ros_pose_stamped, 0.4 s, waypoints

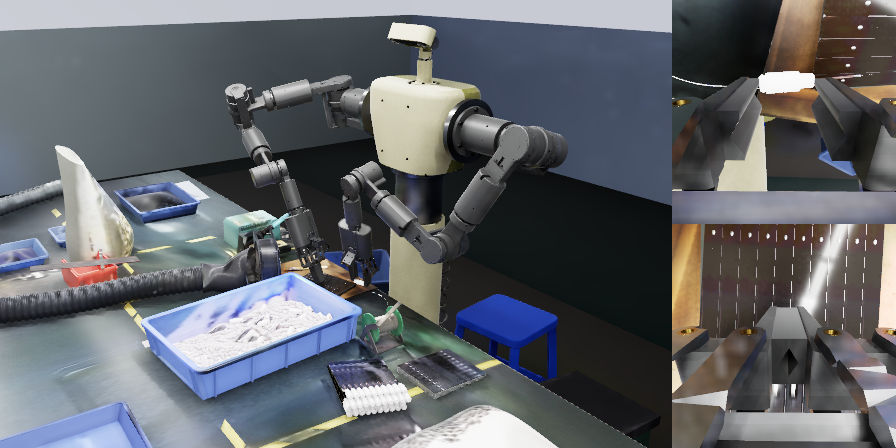R 253 -146 32, -13 36 -92, 94 35 1, 0. L 170 -46 46, -28 -23 -93, 33 -94 13, 35. Camera 1243 1419 878, -52 -78 -34, -83 56 0
right_pose: {position: {x: 0.2531, y: -0.1462, z: 0.0320}, orientation: {x: -0.560, y: -0.805, z: -0.115, w: 0.159}}
right_gripper: {position: 0.0000}
left_pose: {position: {x: 0.1699, y: -0.0464, z: 0.0463}, orientation: {x: 0.971, y: 0.153, z: -0.159, w: 0.092}}
left_gripper: {position: 0.0346}

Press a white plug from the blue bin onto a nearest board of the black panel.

right_pose: {position: {x: 0.2531, y: -0.1463, z: 0.0321}, orientation: {x: -0.560, y: -0.805, z: -0.115, w: 0.159}}
left_pose: {position: {x: 0.1704, y: -0.0466, z: 0.0416}, orientation: {x: 0.971, y: 0.152, z: -0.161, w: 0.091}}
left_gripper: {position: 0.0303}
